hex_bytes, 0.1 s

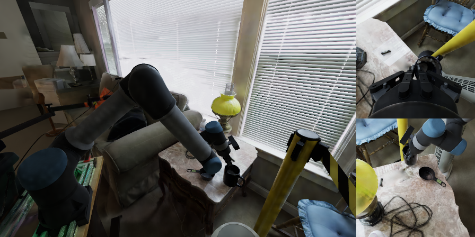R 297 616 621, 44 90 2, 4 0 -100, 8. Camera 732, 0 45 89, 100 0 0

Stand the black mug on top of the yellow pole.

88B82C6E57FB80080BFFB
